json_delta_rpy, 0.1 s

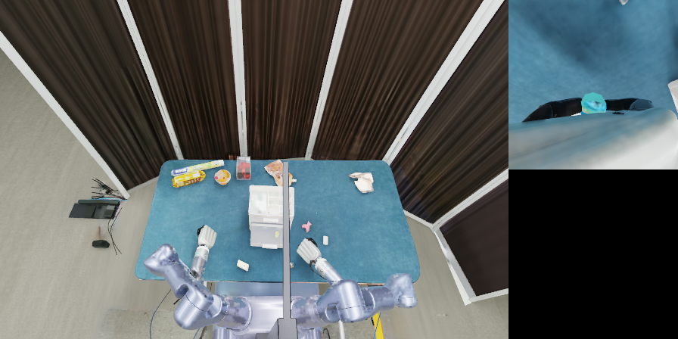R 298 -205 67, 33 -23 -91, 61 79 2, 19, tips -1 96 108, -15 116 136, -22 85 85, -38 77 76, -54 79 68. L 357 314 42, 18 38 -91, 91 -42 1, 39, tips -6 90 117, 8 123 142, 19 82 84, 31 76 70, 49 80 63. Camera -117 45 1411, 54 1 -84, 0 -100 -1

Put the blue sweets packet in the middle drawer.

{"right": {"position": {"x": 2.2, "y": 13.0, "z": 16.5}, "rotation": {"roll": 1.2, "pitch": -0.7, "yaw": 3.6}, "grip": 0.00}, "left": {"grip": 0.44}}
